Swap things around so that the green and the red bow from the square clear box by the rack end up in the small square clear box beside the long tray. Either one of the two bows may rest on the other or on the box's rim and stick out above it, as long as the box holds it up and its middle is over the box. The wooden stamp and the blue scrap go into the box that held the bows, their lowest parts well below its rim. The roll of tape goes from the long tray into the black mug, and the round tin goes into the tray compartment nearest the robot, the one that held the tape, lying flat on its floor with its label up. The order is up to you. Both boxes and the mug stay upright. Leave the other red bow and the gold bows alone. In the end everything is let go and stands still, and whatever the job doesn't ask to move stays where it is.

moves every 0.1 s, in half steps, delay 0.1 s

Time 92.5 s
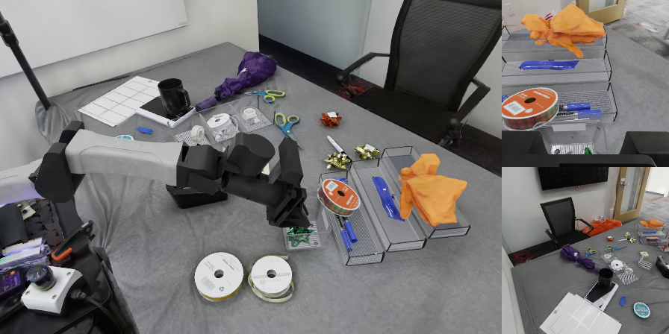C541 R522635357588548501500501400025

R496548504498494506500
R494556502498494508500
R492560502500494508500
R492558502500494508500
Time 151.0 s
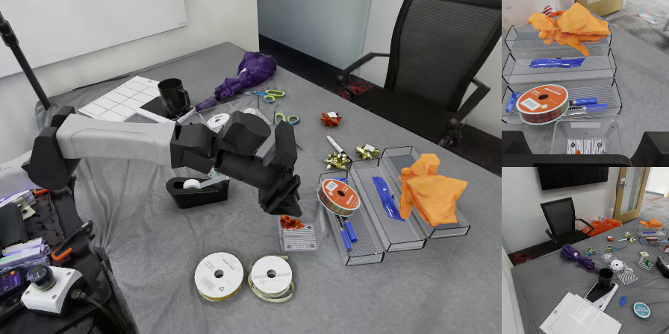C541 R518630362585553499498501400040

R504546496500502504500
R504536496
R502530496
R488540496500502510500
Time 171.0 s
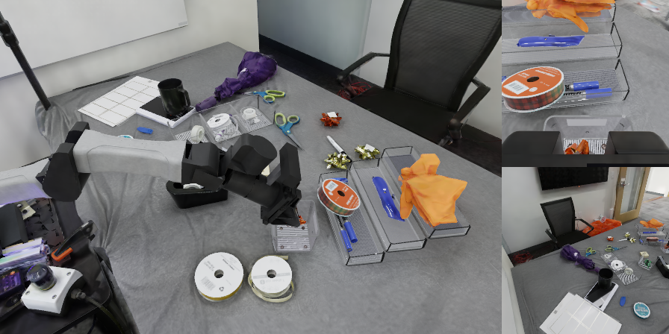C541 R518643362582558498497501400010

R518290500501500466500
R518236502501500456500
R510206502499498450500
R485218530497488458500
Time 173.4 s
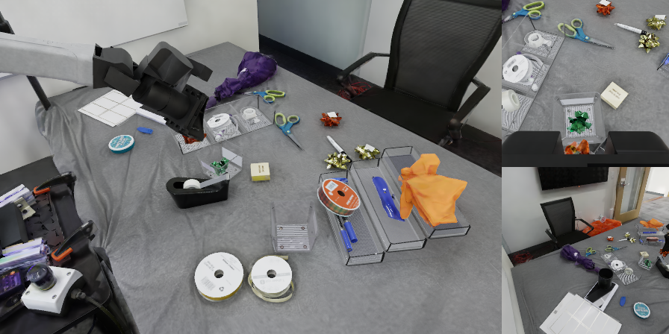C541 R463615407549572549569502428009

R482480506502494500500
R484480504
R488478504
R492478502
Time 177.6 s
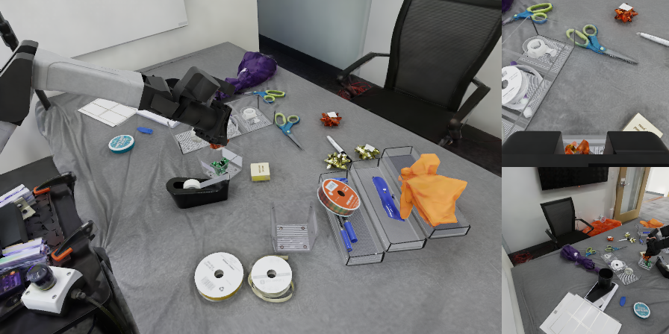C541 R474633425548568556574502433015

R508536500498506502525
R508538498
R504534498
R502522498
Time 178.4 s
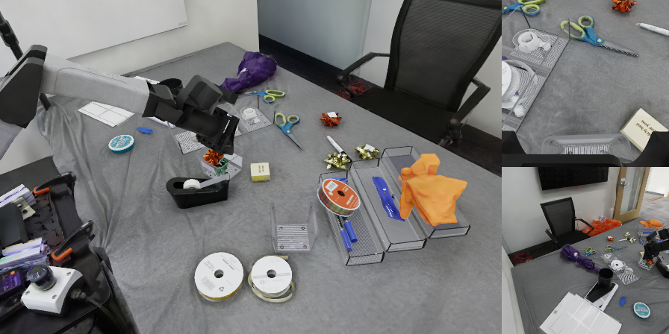C541 R475639425549569553572502431046

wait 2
R506448502504498490500
R510398504508498482500
R516388502506508482500
R520382498506516482500
R528398489504538488508
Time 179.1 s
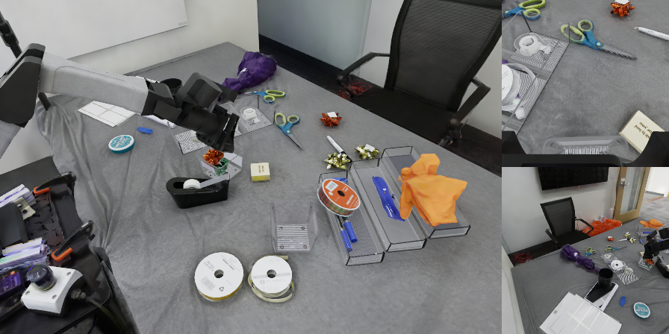C541 R476636425551568553572501430046

R534418481502556494508
R539440475502570498511
R539454471500578500505
R533474463500582500517
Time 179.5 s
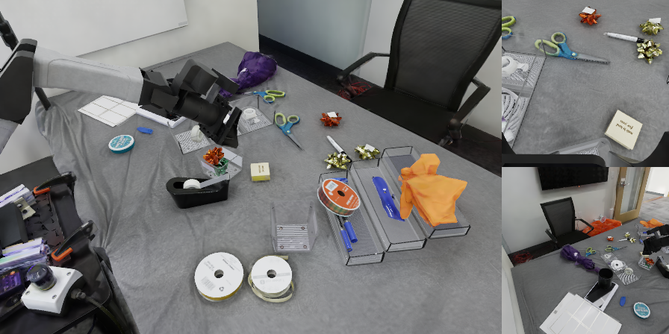C541 R479631424561567542556500417056

R525498457500586504513
R515514454500582504507
R511514452500578502500
R507504458500562500500
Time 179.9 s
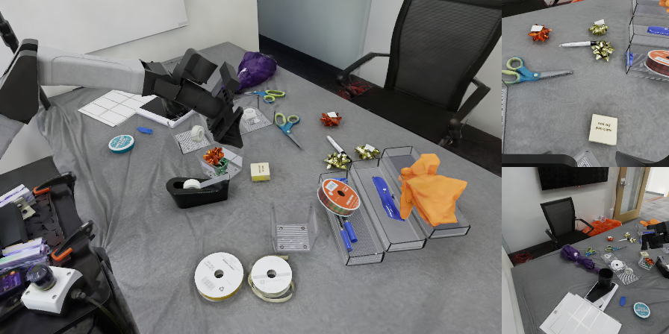C541 R485628421575565513517500401074

R507488466500546496500
R507484476500530496500
R504486484500518498500
R502488490500510500500
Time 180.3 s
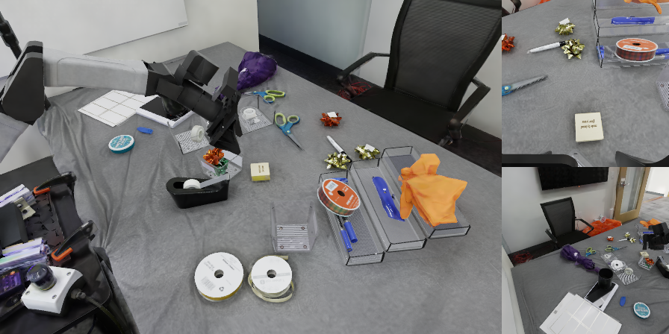C541 R486628417577563496495499400074

R500490496
R498492496
R498492498
R498494498
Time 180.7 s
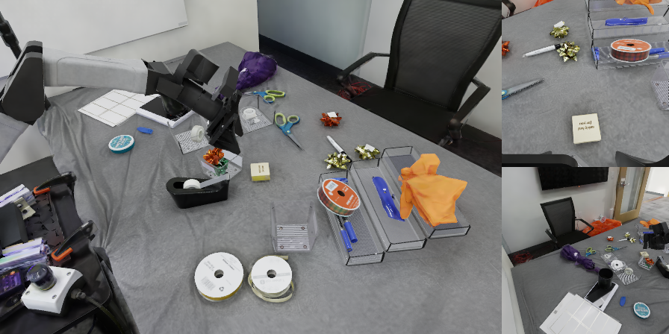C541 R486627416578563494492500400074

hold
R498504498
R498506500
hold
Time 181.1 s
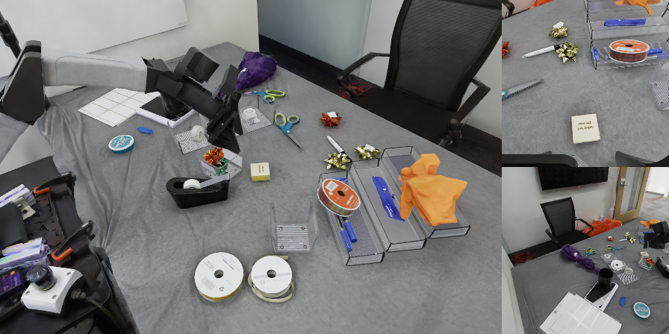C541 R486627416577563493492499400074

hold
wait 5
R506504500
R512510500
R526530501
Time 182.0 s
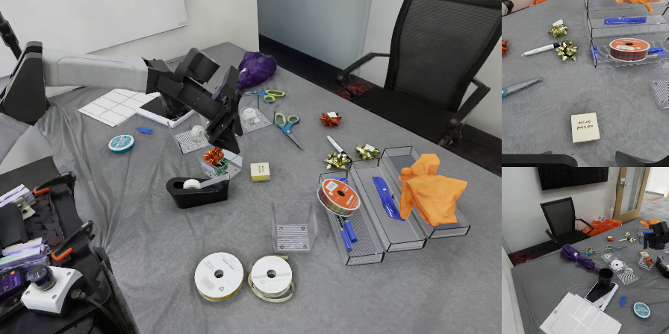C541 R486627416577564493492499400074

R536548501
R542564497
R542570495500498502500
R534546493
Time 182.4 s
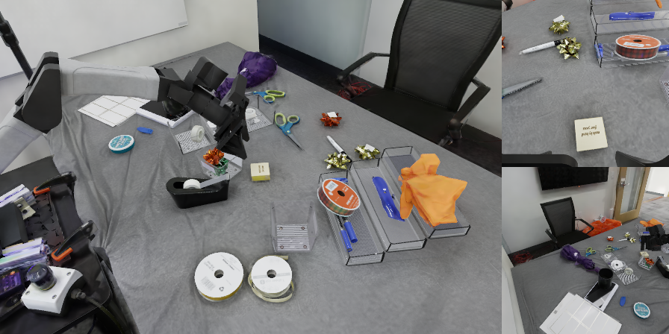C541 R490635418577564493492499400074

R534534489
R534524487
R532520487
R524528487
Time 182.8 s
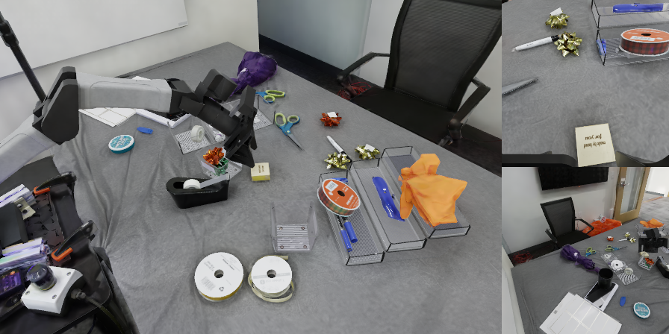C541 R495641418577563492491499400074

R516532484500496504500
R514530486500496506500
R512526486498496506500
R510522486498496506500
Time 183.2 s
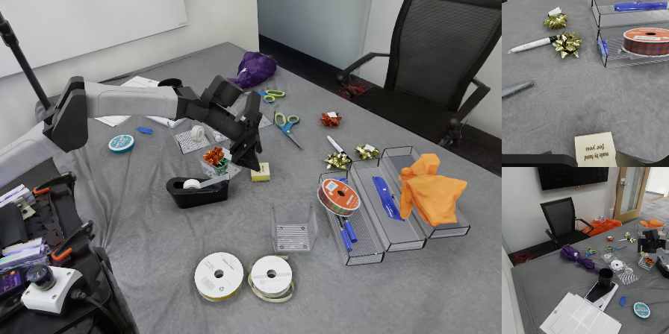C541 R499645418578563493490500400074

R508524484498496506500
R506524484498496506500
R504524482498496506500
R502524482498496506500
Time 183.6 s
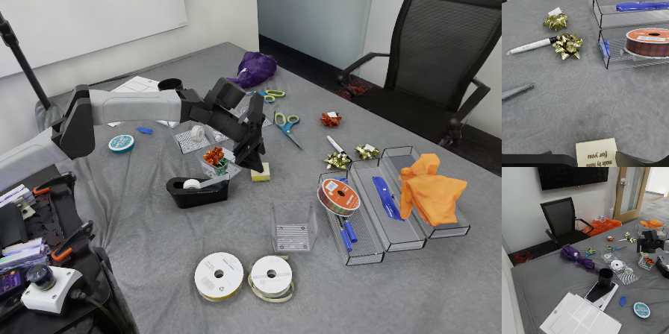C541 R500647418578562493491500400074

R500518484498496506500
R502514486500496506500
R500514486500496506500
R500514486500496506500
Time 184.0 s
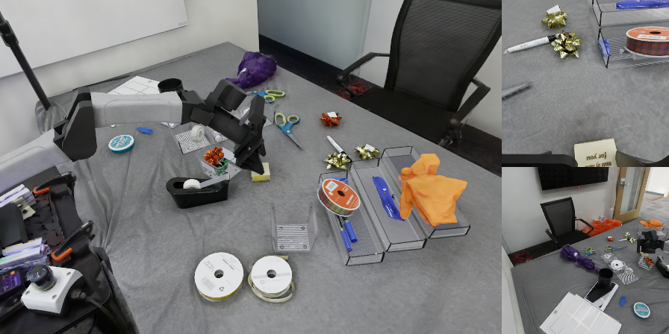C541 R501647418578562493491500400074

R498516484498496506500
R498514484498496506500
R498514486498498506500
R496514490
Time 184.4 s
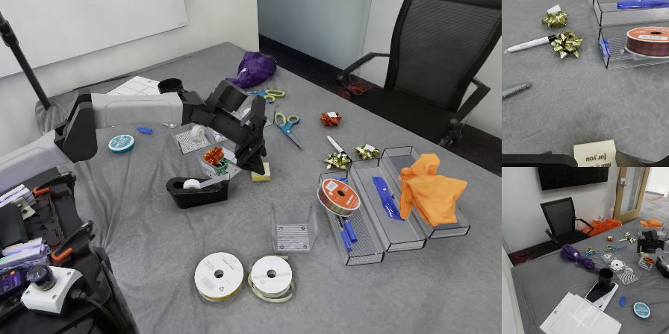C541 R501648417577563493491500400074

R496510496
R496506502
R496506506
R496504506
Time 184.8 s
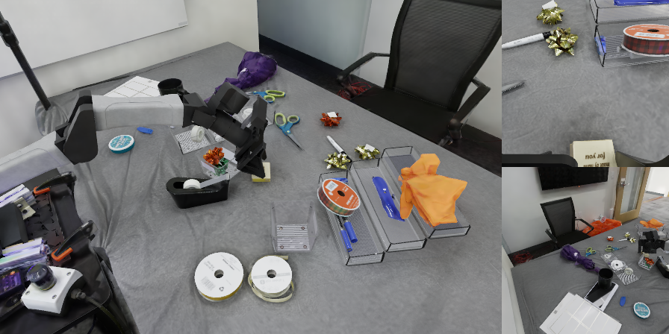C541 R501649415576564493491499400074

R498504506
R496504506
R498504504
R498504502
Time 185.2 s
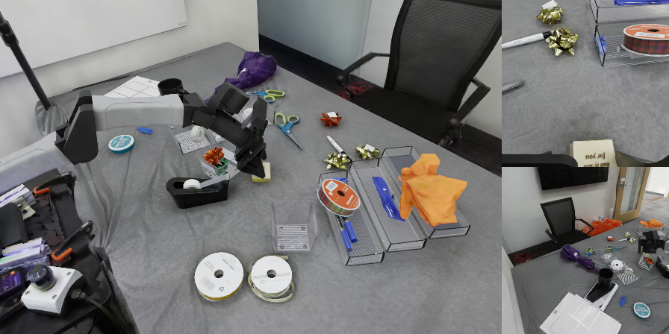C541 R501649415576564493492499400074

R498504502
R498504502
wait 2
R504498502502500498500
R510494504504500494500
R510494504502500494500
R510494504502500494500
R504498502502500496500
R500502500500500500500
R498506498
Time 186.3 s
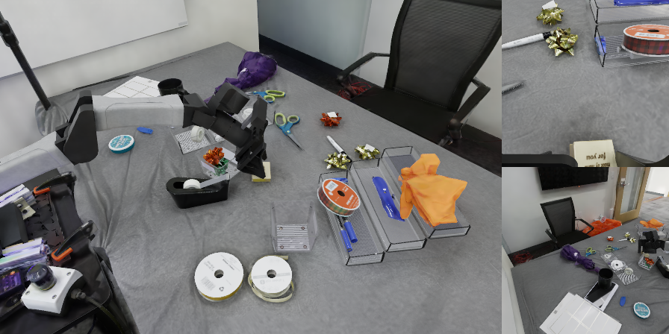C541 R501649415577564493491499400074

R498502498
R498506498
R496506500
R496506498
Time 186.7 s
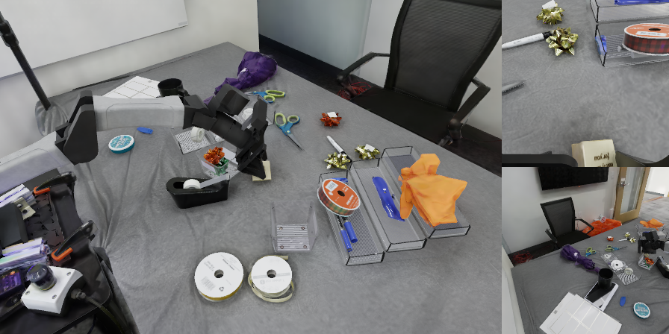C541 R502650416577563493491500400074

R494506498
R494508498
R494508498
R492508498
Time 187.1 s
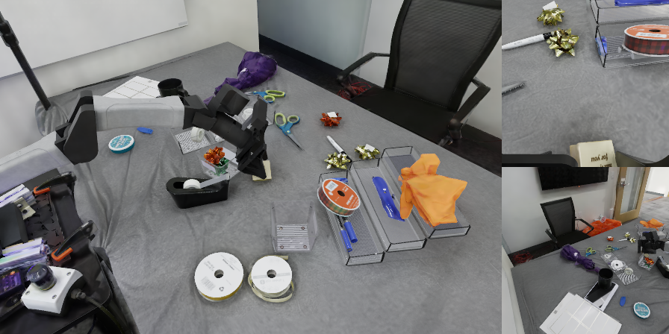C541 R502649416577563493492500400074

R494508498
R494508498
R494508496
R494508498
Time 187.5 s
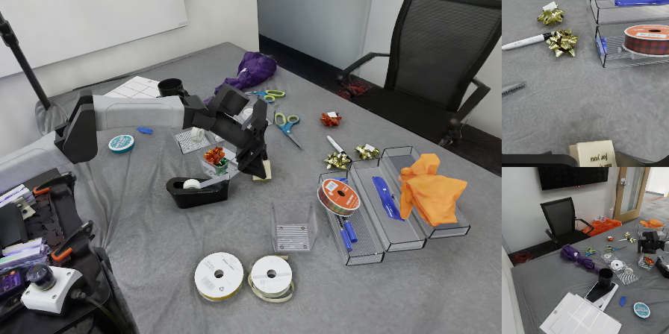C541 R502649416577563493492500400074

R492508498
R492508498
R494508498
R494508496
R494508496
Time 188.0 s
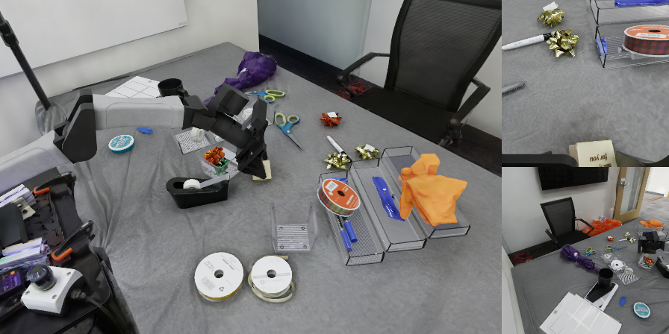C541 R502649416578563493492500400074

R498484500500500500500
R502458502502500496500
R504452502
R504444502502500494500
R506438502504500494500
R508432502504500492500
R508438502504500492500
R506444504502500494500
R504450502
R506450502
R506450502
R506452502502500494500
R506450502502500494500
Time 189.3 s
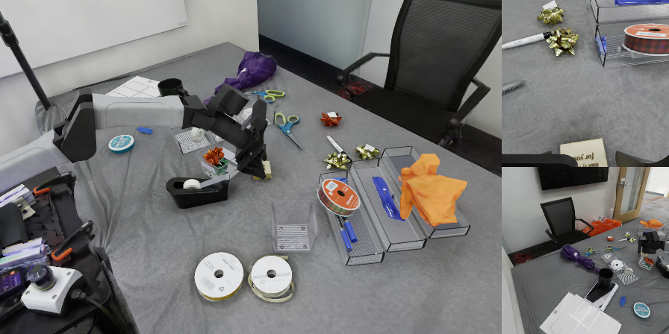C541 R501649416577563493492500400074

R506450502502500494500
R506452502502500494500
R508452504504500494500
R512452504504500492500
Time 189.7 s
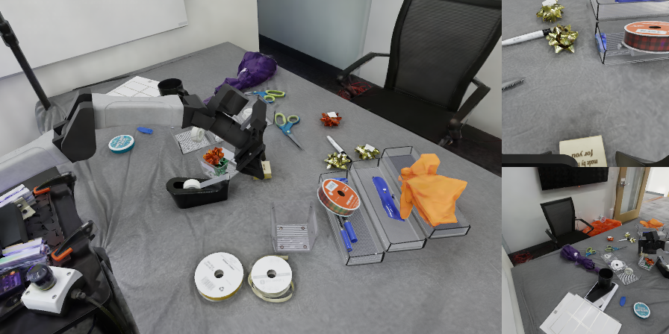C541 R500650415576565493492499400074

R516452506504500488500
R520452508504500486500
R520456506504500486500
R518472504504500490500
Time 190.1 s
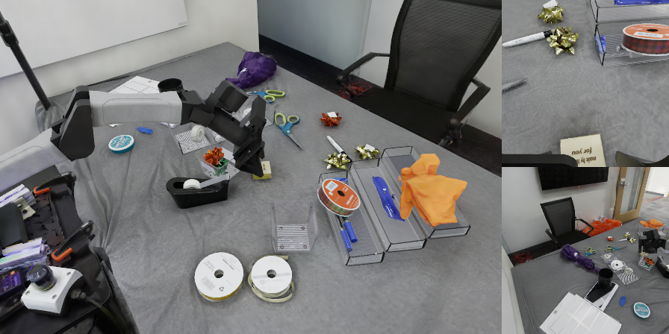C541 R500646415576565494492499400074

R514490502502500494500
R508506502
R502516502
R496532500
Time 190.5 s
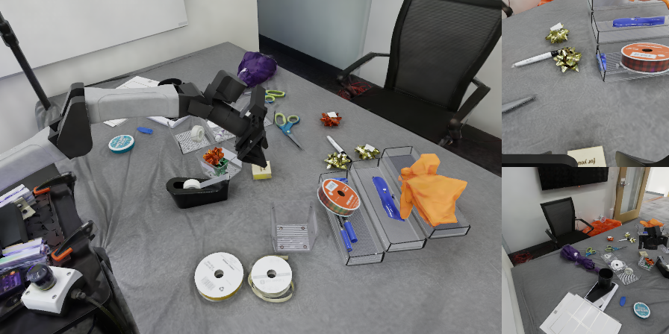C541 R503640416580560495492502400074

R494536498
R494534498
R494534496
R494532498
R494532498
R496530498
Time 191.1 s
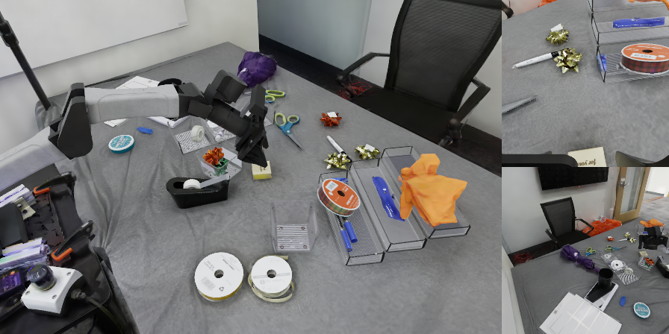C541 R503640416580560495492502400074

R496518498
hold
R502488500
R502486500
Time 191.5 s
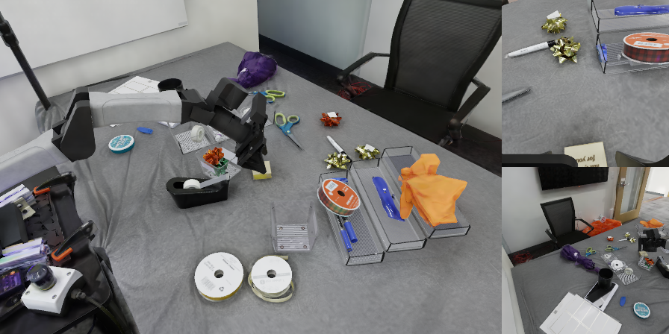C541 R502645416578562494492501400074

R502486500
R502486500
R502488500
R502488500
R502488502
R502488500
R500490500
R498496500
hold
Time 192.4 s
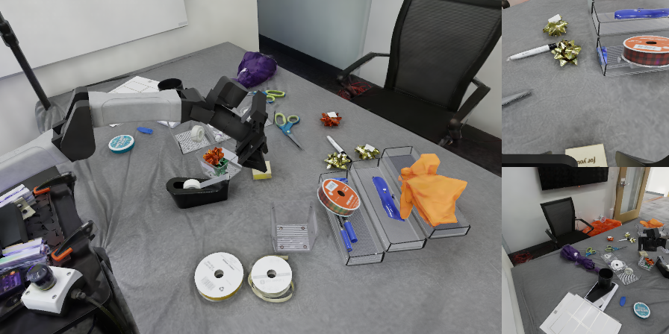C541 R502644416579562495492501400074

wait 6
R498504498
R496510498
R496516498500500502500
R502506500500500500500
R510494504
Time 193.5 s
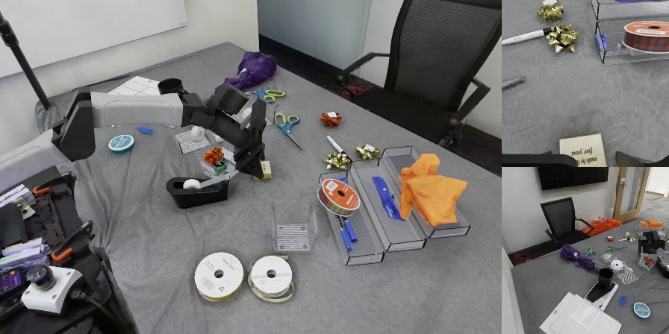C541 R500649415576565493492499400074

R508500504
R508502504
R506506504502500498500
R506506502
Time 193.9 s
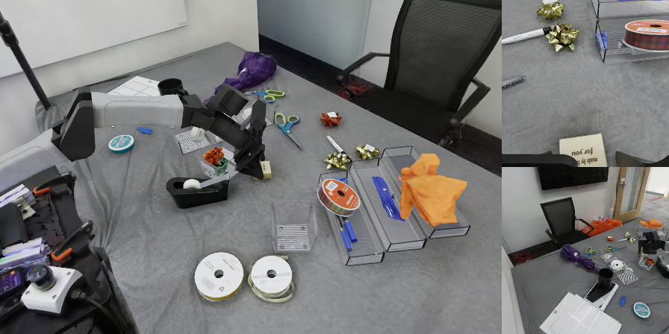C541 R500650415576565494492499400074

R504506508500498500500
R502506512500496500500
R502508516500494500500
R498522516500492502500
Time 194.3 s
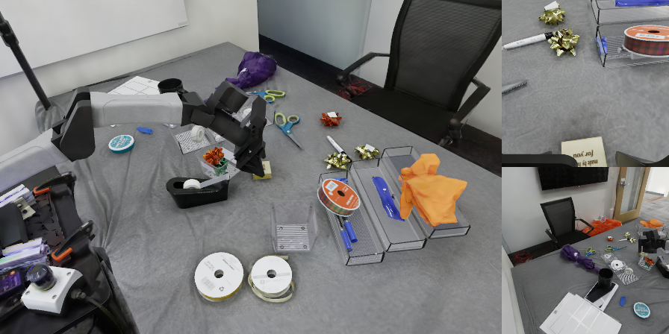C541 R501648416576564494492500400074

R496524514500494502500
R496524514
R498524512
R498524510
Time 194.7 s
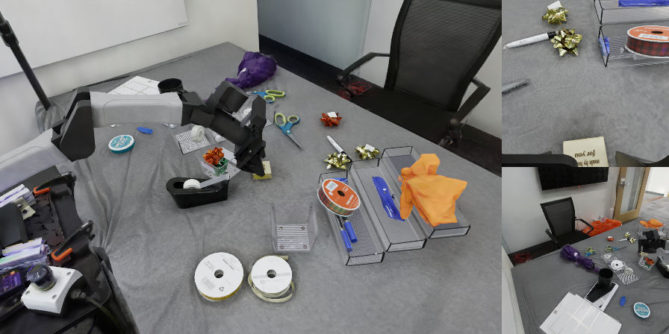C541 R501648416576564495494499400074

R498524510
R498524510
R498524508
R500522506
R500522504
R500522500
